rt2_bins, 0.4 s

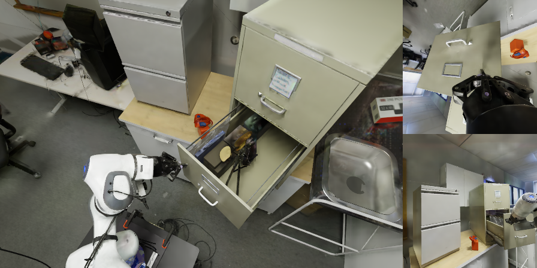R 392 -153 337, 59 -57 -58, 63 77 -12, 0. Camera 104 -367 1109, 49 25 -83, 43 -90 -1

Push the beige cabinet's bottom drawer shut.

0 162 116 128 127 128 130 255
